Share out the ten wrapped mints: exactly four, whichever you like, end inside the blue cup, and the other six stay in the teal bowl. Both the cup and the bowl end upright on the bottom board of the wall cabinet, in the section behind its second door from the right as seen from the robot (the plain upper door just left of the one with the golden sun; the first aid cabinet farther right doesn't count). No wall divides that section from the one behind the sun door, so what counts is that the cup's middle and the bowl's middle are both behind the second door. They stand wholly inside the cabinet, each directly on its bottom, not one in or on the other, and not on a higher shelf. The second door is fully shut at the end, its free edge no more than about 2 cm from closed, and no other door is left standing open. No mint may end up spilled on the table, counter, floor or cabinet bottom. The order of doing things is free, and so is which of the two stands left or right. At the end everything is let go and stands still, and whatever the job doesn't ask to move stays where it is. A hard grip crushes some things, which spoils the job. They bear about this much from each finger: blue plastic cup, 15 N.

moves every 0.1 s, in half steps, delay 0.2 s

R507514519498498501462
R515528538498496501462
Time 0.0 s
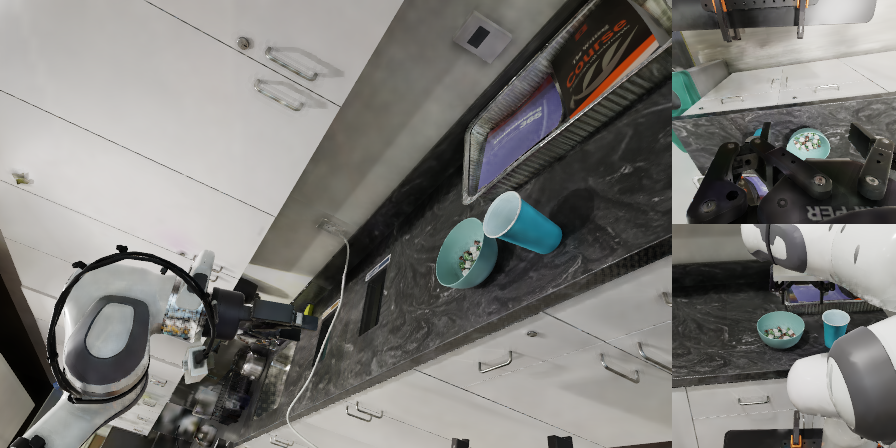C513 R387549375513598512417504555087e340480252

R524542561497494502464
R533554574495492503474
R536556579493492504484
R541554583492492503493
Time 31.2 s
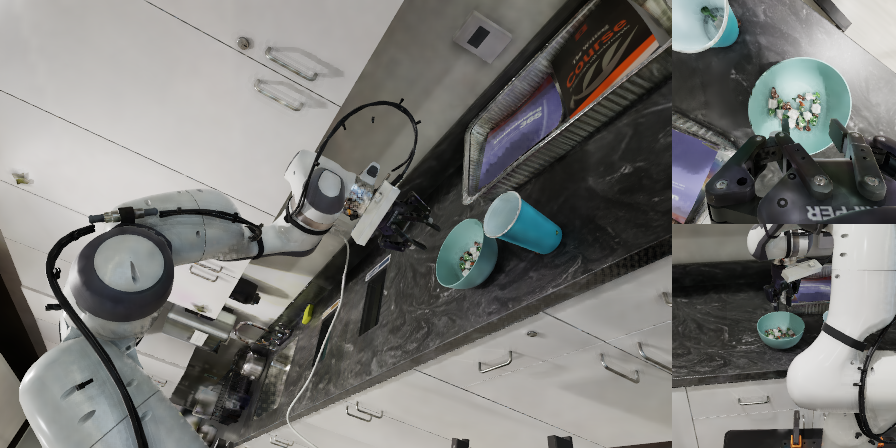C513 R418603447498600497401497490050e392480348

R503516543504504495500
R503516543504504495500
R506516536504502495500
R510518531
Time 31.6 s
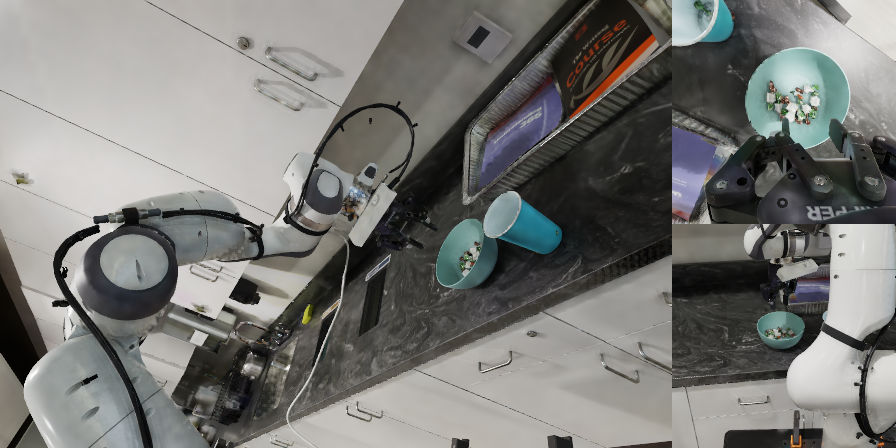C513 R416603450498600498400498493050e391480350

R514518526
R515518524
R515518524
R515516524
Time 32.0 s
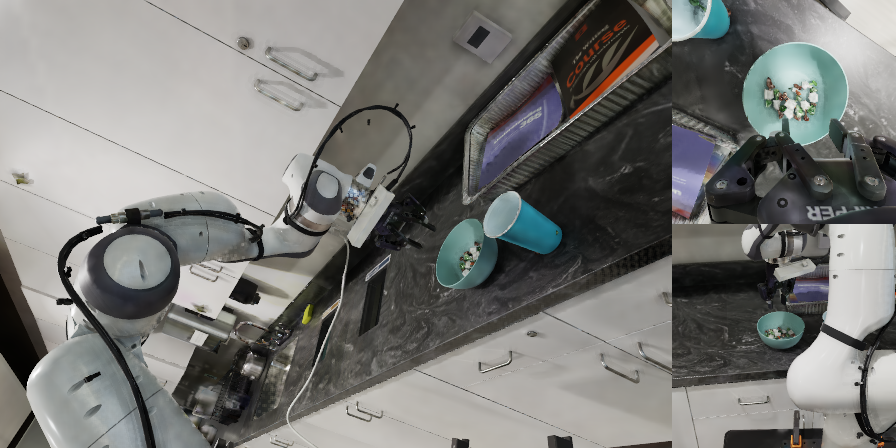C513 R415603451498600499400498494050e391481350

R511516521
R508512516
R504506510
R500500504
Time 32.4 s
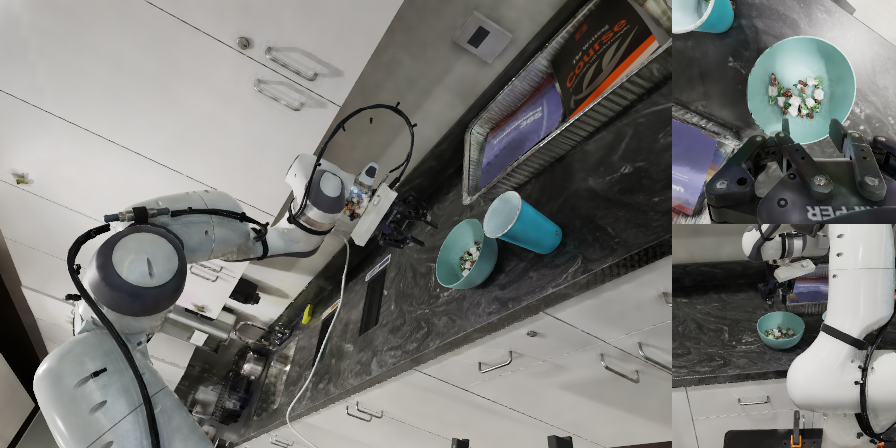C513 R417605453500600499400500494050e391482352

R498496501
R496494498
R498496497
R497498495
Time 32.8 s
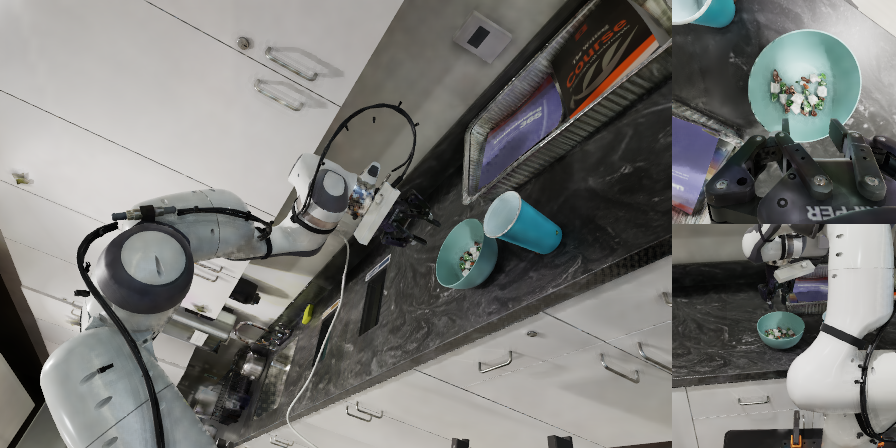C513 R418606455500600500400500494050e392484353

R497498495
R497498495
R497498495
R498498494
R498498494
R498502489500516500484
R498508482500530500484
R499514479500542500486
R499516477500548500500
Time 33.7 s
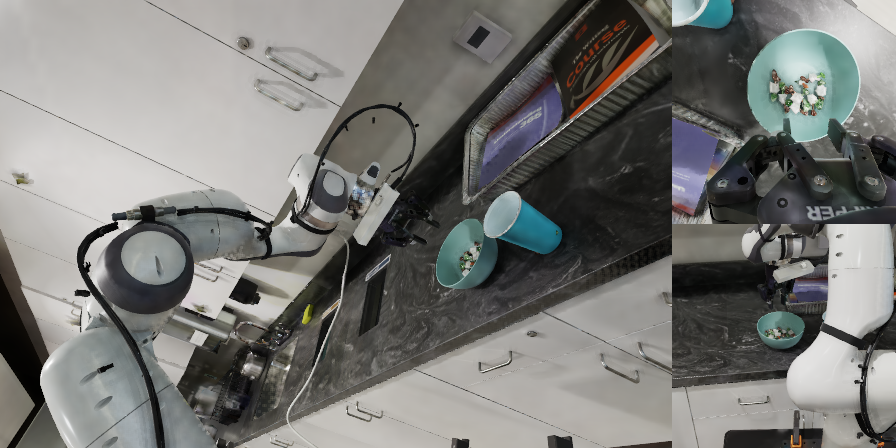C513 R417606455500600500400500495048e392484353

R501516476500550500500
R499514477503552501500
R497516476503552501500
R497518476503552501500
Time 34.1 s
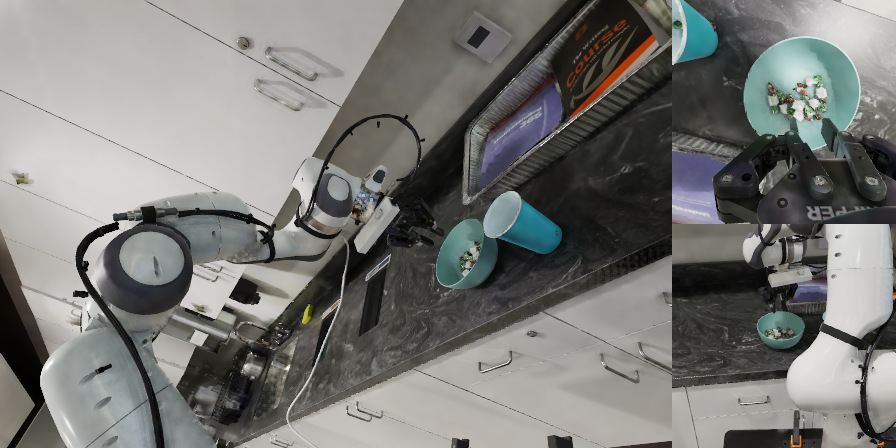C513 R417609452501600499402501520034e391484353

R498530478501544502500
R497544481501538502500
R501558494501524502492
R504572510501514502492
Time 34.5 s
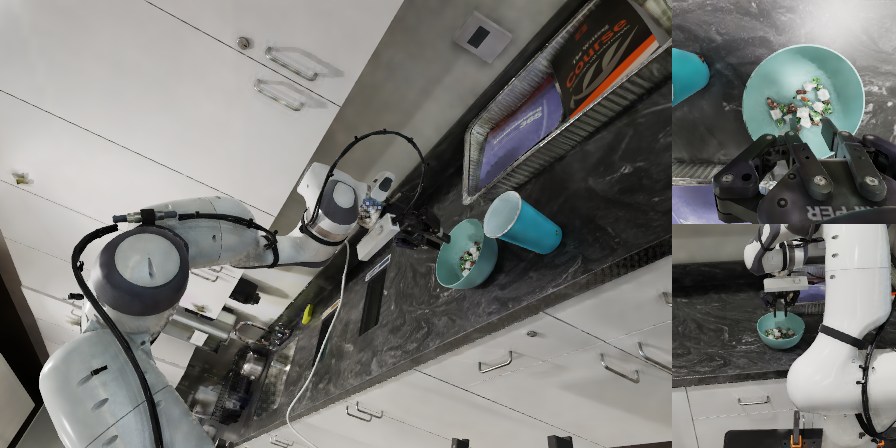C513 R417612450501600499409501541034e390483353

R504586514502508503494
R505590516502506503500
R505574516
R506564517
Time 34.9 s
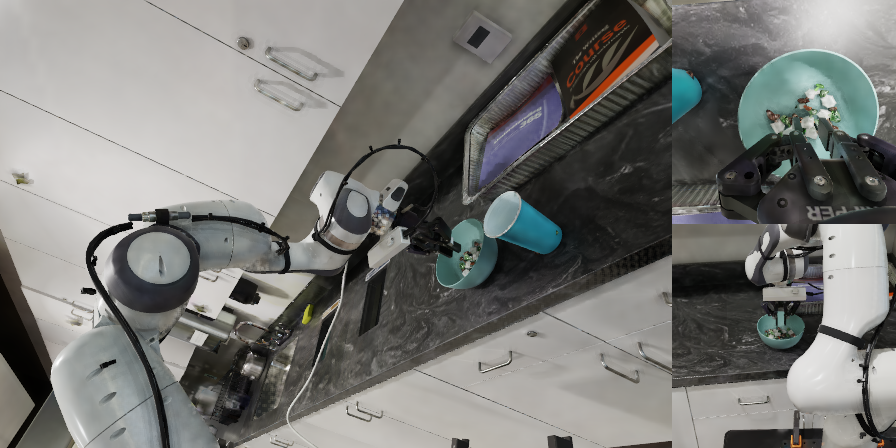C513 R417622448501600499413501549026e391486356

R506554517
R506542517
R507538515
R507534515
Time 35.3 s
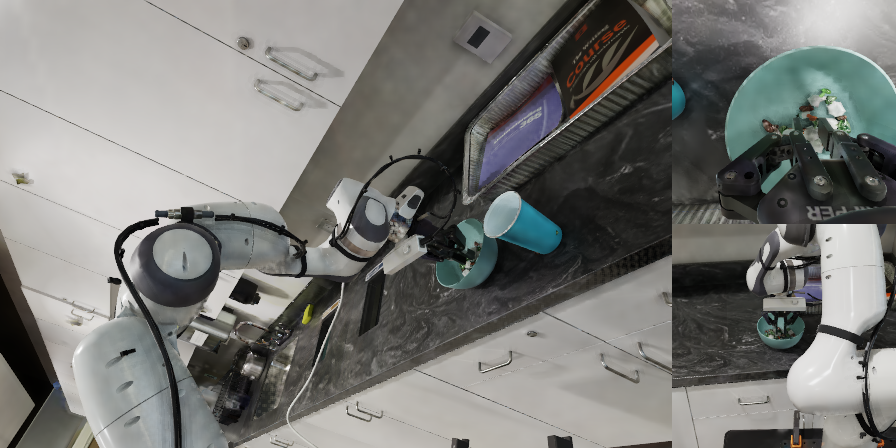C513 R417630448500600499413500550026e392491360

R507532512
R506532510
R506526510
R505524508
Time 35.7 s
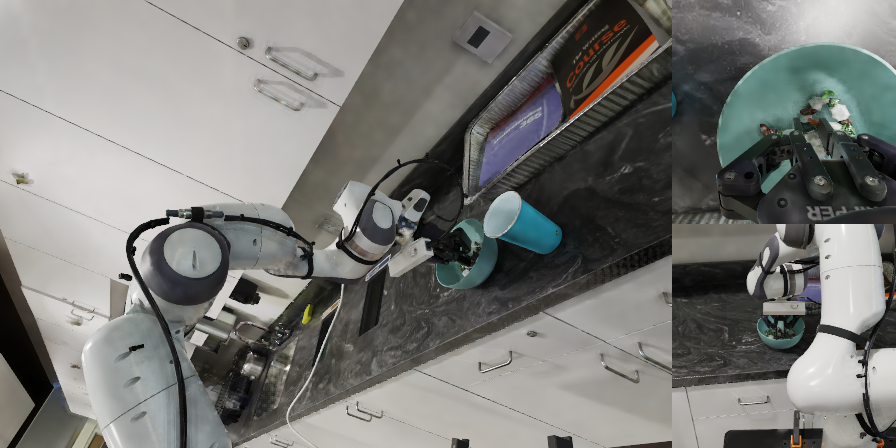C513 R417634448500600499414500550026e393493361

R505522508
R506522506
R505520504
R506516501
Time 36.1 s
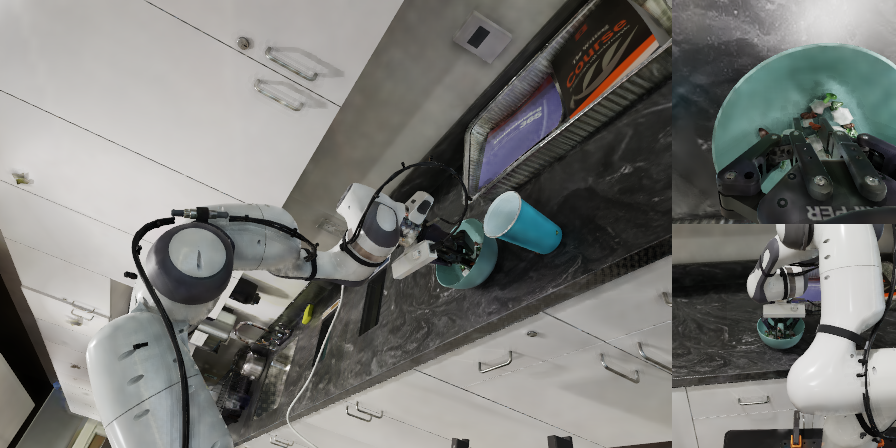C513 R417636448499600499414500550026e393494362

R504514500
R504512500
R504510500
R504510500
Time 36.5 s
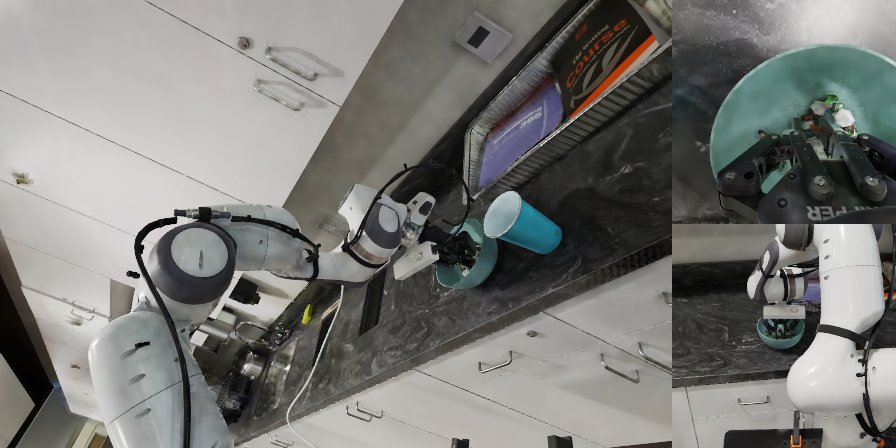C513 R417637448499600499414500550026e393495362

R504510500
R503510501
R501508502
R499504503
hold
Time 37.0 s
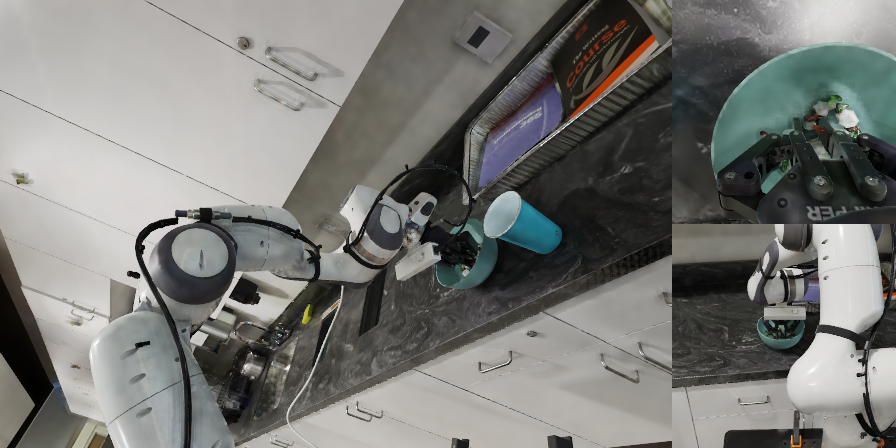C513 R417638448500600500414500551026e393495363

hold
hold
R498502501500498500474
R498502501500498500474
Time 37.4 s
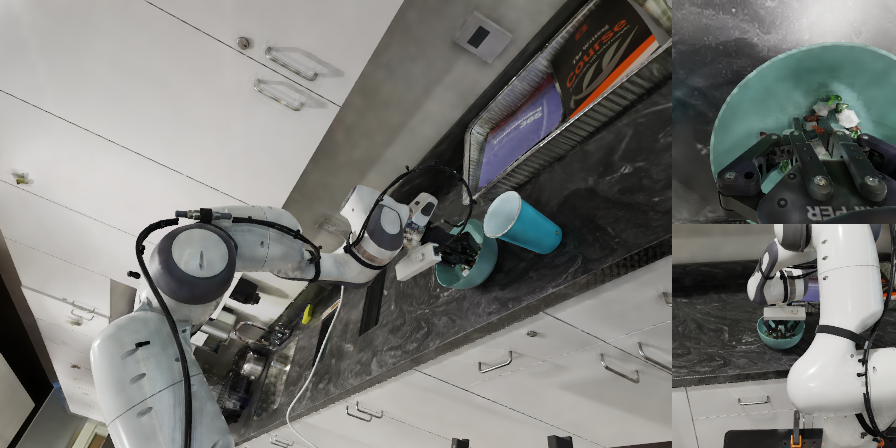C513 R417638448500600500414500552026e393495363

R498502501500498500476
R500502500500498500486
R500502500500498500486
R500502500500498500486
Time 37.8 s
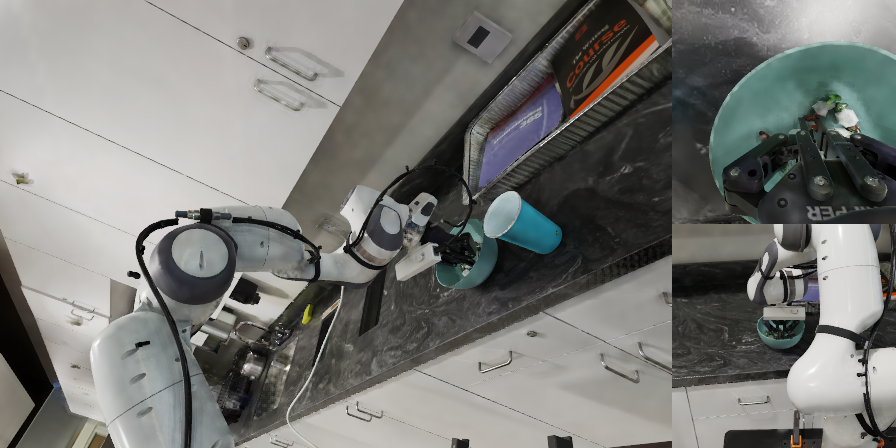C513 R417638448500600500414500551014e393495363

hold
hold
hold
hold
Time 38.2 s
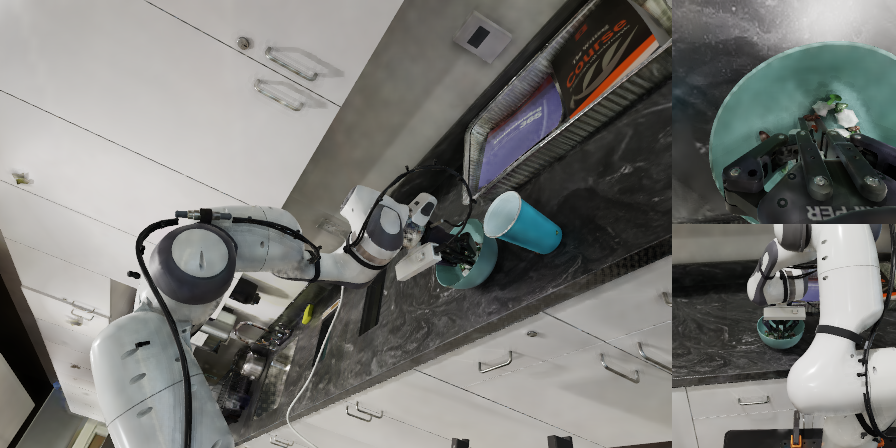C513 R417638448500600500414500551014e393495363

R500488496
R497472492
R498440494
R499408498
R500362496500494500490
R498328489498490501490
R494358483497492502490
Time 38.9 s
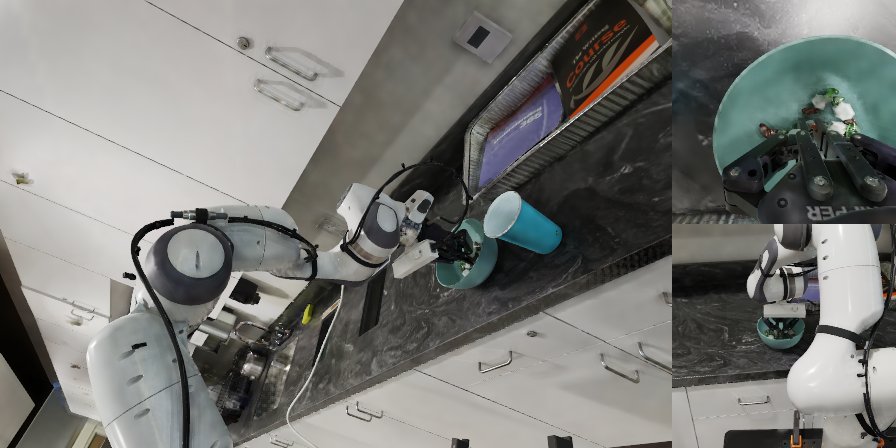C513 R418634450501600501413500550014e392493361

R513362456495488503490
R534372434495484503490
R557400419495484503490
R568422410495486503490
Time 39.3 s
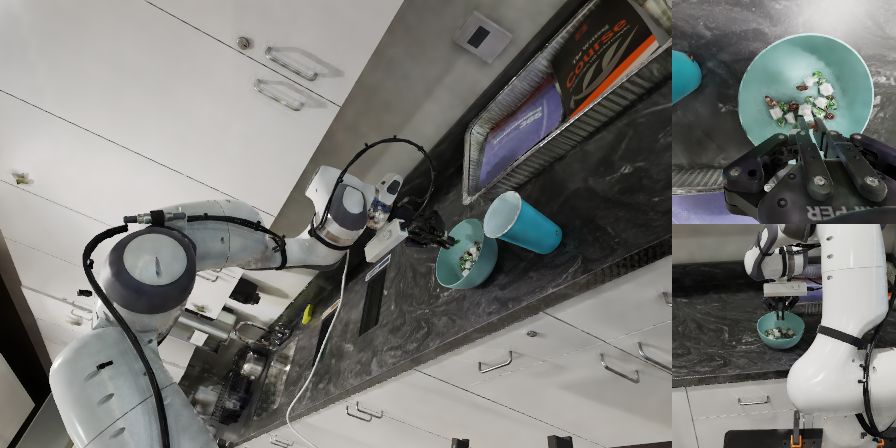C513 R419615451501600502411500545014e390485355

R569444407495486503490
R546462423497490502490
R543468426497490502490
R544468427497490502490
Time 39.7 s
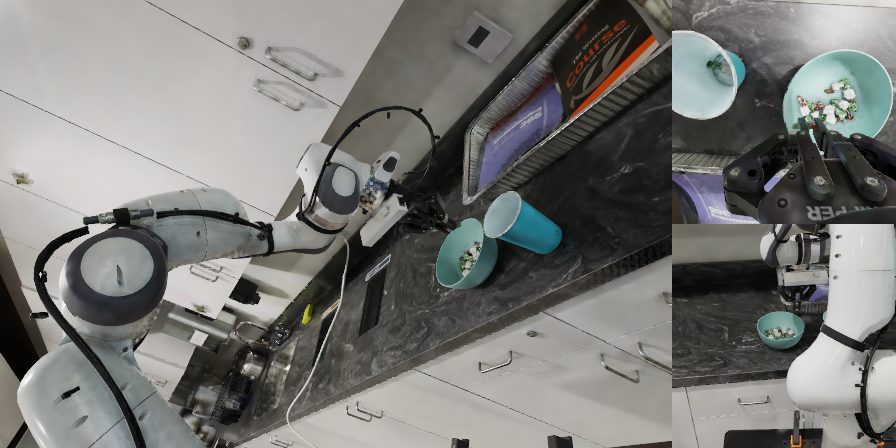C513 R430607443501600501408500539014e391479348

R553468424497488502490
R545468433498490501490
R551468430498492501490
R549468431498492501490
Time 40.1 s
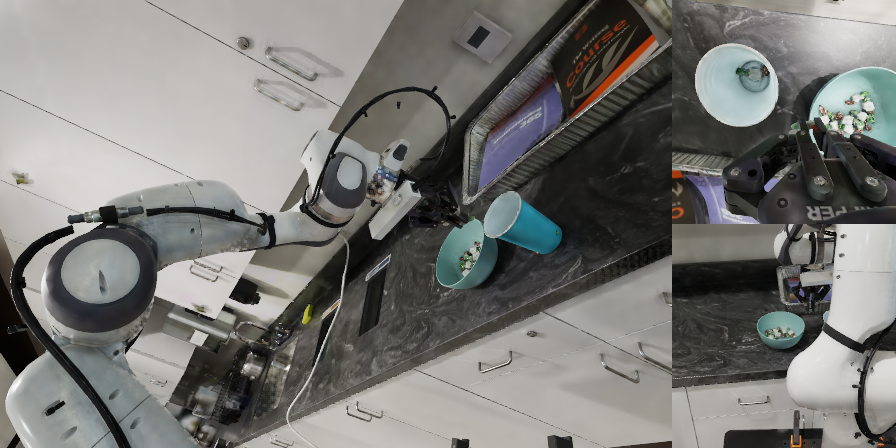C513 R440606434501600500406501533014e394477344

R548468434498492501490
R544468439498492501490
R529470449498494501490
R518480458
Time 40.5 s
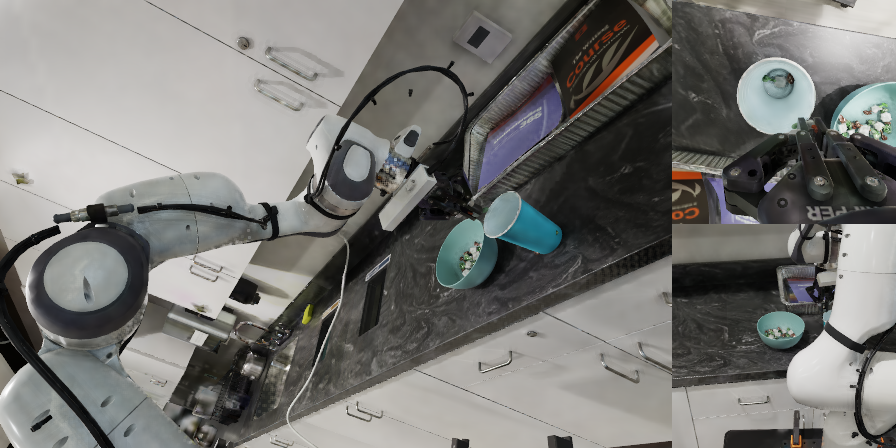C513 R449605427501600500404501529014e396476341

R508488464
R506492468499498503490
R505494471
R507496474
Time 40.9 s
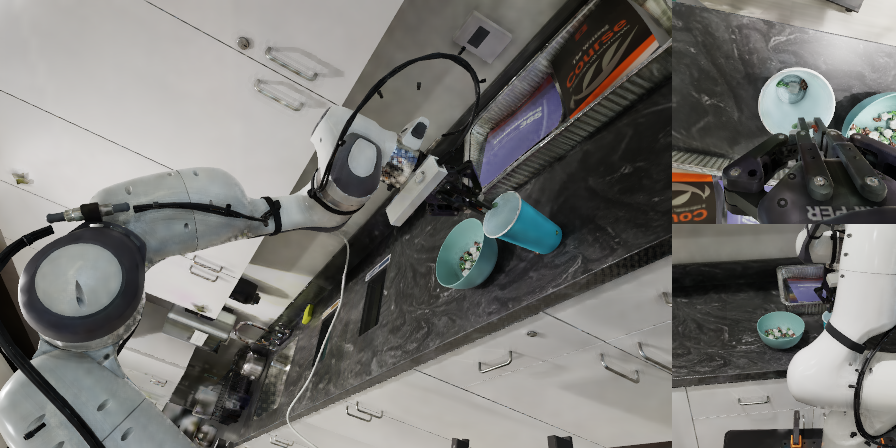C513 R453605423501600500404501526014e397476339

R509498477
R510500479502498499490
R511500484
R508498486
